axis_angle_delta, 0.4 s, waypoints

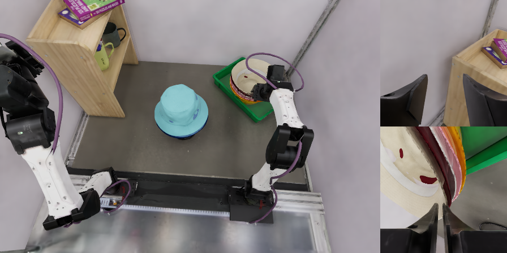R 447 -310 177, 53 -7 -84, -84 10 -54, 6. L 216 451 570, 73 66 19, 66 -75 9, 50. Camera -164 -47 958, 47 3 -88, 7 -100 0

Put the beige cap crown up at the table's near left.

right position: 1.2 -0.3 -1.1; rotation: -0.08 -1.00 -0.02 1.0; gripper: 0.5
left position: 0.0 0.0 0.0; gripper: 5.0
